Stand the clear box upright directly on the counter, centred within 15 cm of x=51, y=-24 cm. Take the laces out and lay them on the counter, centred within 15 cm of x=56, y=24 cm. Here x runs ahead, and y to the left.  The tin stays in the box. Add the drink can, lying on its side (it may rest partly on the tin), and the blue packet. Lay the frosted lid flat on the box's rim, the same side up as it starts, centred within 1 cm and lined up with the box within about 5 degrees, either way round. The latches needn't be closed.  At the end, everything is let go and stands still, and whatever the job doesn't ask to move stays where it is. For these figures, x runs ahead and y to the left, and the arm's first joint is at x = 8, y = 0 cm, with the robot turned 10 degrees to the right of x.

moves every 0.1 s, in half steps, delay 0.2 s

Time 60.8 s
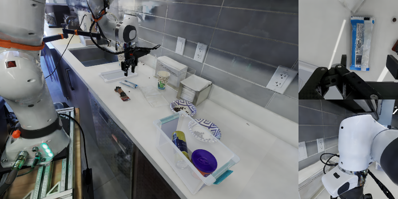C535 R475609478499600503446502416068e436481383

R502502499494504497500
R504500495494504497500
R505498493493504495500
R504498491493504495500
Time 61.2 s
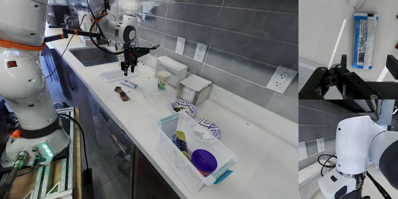C535 R475609480498600503447502415068e437482384

R502498492493504495500
R501500493494504497500
R502500495
R503500496
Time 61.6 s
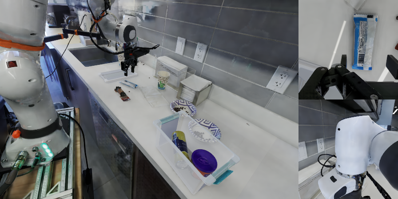C535 R475609479500600501446501416068e437482384

R504500498
hold
hold
hold
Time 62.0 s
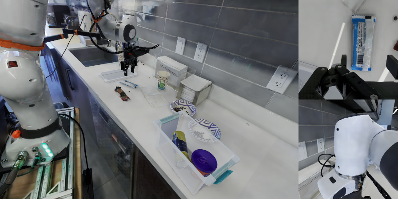C535 R475609479501600500445500416068e437482384

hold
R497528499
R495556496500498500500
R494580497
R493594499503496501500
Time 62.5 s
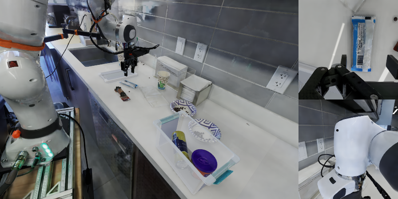C535 R475611478501600499445499416068e438484385

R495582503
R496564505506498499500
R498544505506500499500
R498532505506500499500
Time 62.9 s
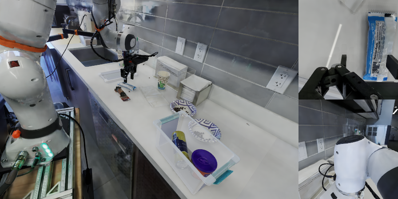C535 R474624477500600497447497415068e442487389

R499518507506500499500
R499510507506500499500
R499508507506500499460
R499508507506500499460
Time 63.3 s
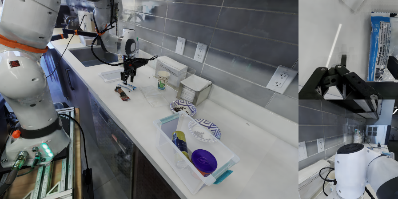C535 R474627477500600497447498415068e443489390

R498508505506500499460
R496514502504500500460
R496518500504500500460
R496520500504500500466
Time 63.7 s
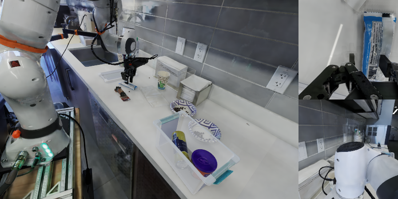C535 R475625478501600498447499415034e443489390

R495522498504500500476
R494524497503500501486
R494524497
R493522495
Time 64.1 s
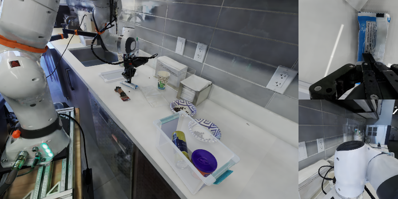C535 R475625479501600499447500415000e443489390

R493522495
R493522495
R493522495
R493522495
R493522495
R493522495
R493488495
R493452495
R493418495
R490386494
R491398491
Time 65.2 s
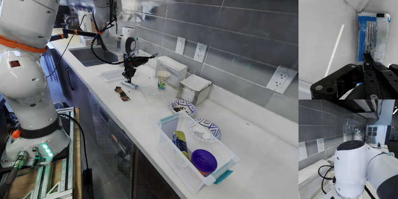C535 R475623479502600499447500415000e441487389

R491424491
R491456487
R489478488501496506500
R489486488501496506500
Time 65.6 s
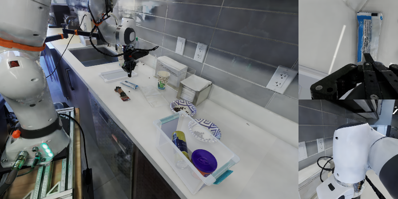C535 R475612480503600499445501416000e438484386

R489486488501496506500
R492486489
R494486489
R496490493
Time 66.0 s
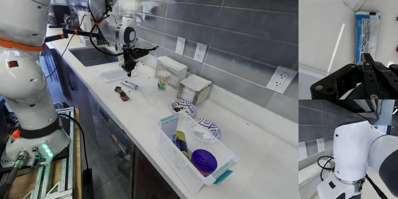C535 R475612479500600500446500416000e438483385

R498494496
hold
hold
hold
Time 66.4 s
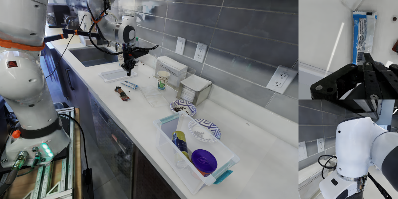C535 R474610478500600500447500415000e437482384

hold
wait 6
R502514499500500500540
R504528495500500500540
R507542492500502500540
